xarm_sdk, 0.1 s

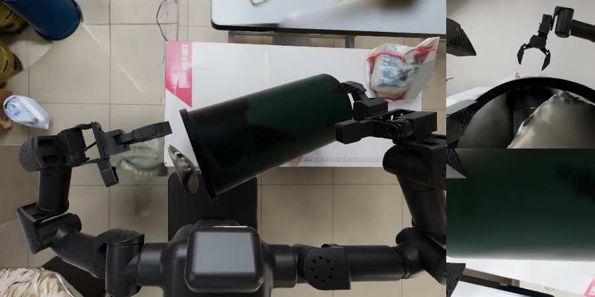R 427 -375 1054, 28 12 -95, 92 24 30, 108. L 353 139 1102, 30 -94 -14, -4 13 -99, 65. Camera 296 21 1754, 0 -6 -100, 1 -100 6
right.set_servo_cartesian([426.5, -375.3, 1053.9, 162.3, -2.2, 105.5])
right.set_gripper_position(850)
left.set_servo_cartesian([353.4, 139.1, 1101.6, -98.0, -0.1, -162.4])
left.set_gripper_position(510)

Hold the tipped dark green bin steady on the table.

right.set_servo_cartesian([414.0, -380.1, 1045.4, 163.9, -1.3, 106.9])
left.set_servo_cartesian([353.5, 139.0, 1101.6, -98.0, -0.1, -162.4])
left.set_gripper_position(507)
